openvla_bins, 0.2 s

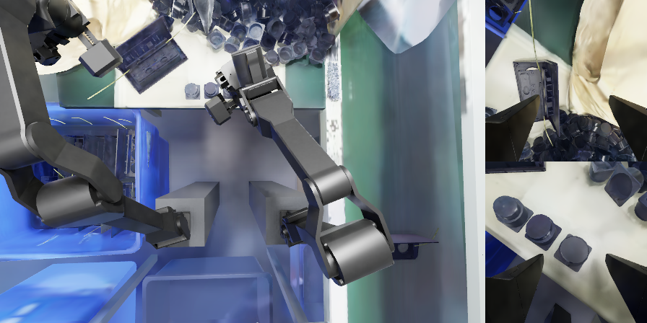R -26 -193 599, -35 -41 84, 81 -58 5, 68. L -317 -264 445, -25 -28 93, -55 -75 -37, 75. Camera 643, 4 -2 -100

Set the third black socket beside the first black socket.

130 129 119 128 128 129 195 128 128 128 128 128 128 224
